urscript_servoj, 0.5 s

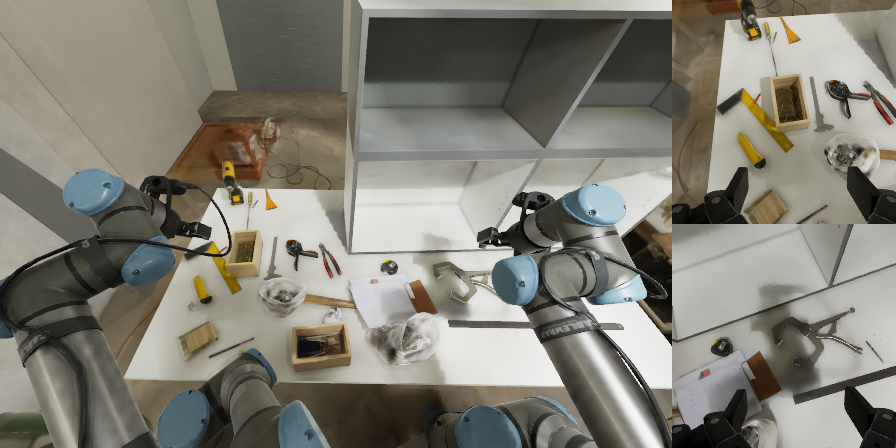R joints -79 -59 -112 -75 85 24, 393 -424 384, 43 -3 -90, -22 -97 -8, 88. L joints -46 -53 -110 -85 72 41, 371 397 418, 49 1 -87, -1 -100 -2, 88. Camera -88 1 966, 69 2 -73, 4 -100 1
servoj([-1.3750, -1.0322, -1.9538, -1.3143, 1.4821, 0.4148]) # right
rq_move(0) # right
servoj([-0.8047, -0.9212, -1.9223, -1.4862, 1.2619, 0.7163]) # left
rq_move(0) # left

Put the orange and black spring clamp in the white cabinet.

servoj([-1.7792, -1.3754, -1.9326, -1.1501, 1.5273, 0.8808]) # right
